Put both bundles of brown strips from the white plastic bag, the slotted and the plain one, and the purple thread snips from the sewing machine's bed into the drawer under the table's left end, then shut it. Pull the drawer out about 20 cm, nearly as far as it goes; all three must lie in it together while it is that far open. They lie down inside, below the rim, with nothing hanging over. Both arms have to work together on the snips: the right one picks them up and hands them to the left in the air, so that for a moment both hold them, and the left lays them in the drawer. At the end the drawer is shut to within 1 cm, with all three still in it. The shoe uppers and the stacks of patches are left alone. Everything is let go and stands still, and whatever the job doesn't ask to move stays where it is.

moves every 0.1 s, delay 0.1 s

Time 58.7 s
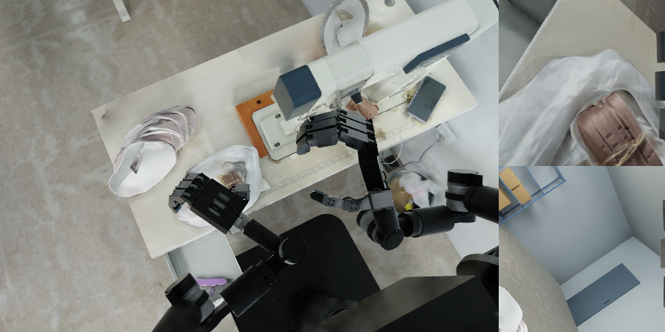C573 R530689303406530484523521405080e642759297 L467789310479597492403478493074e472745230

L500507501499500501495
L500506501500500500496
L499506501
L499507501
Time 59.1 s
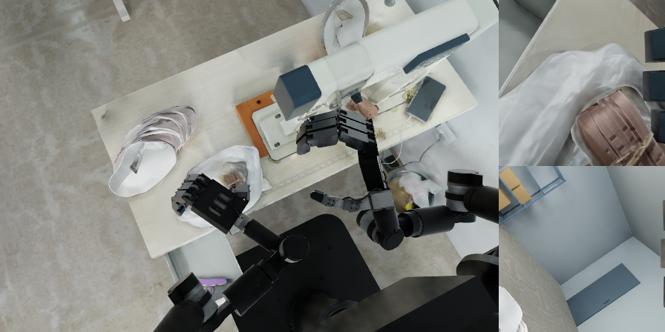C573 R530689303406530484523521405080e642759297 L466791311478597492403478493066e473745230

L500507501
L500504501500500500483
L500501500500500500483
L501500500500500500488
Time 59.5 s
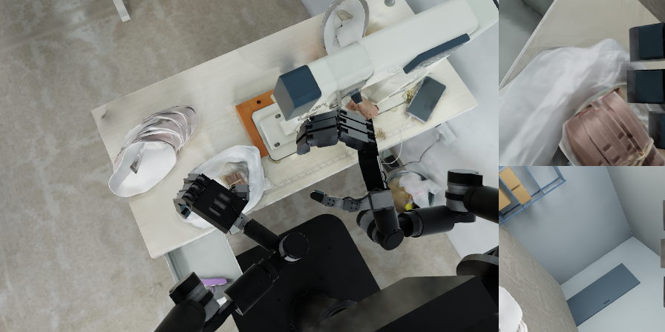C573 R530689303406530484523521405080e642759297 L466793311478597492403478493048e474744231

L501501500500500499486
L502499503
L503497505
L502488504
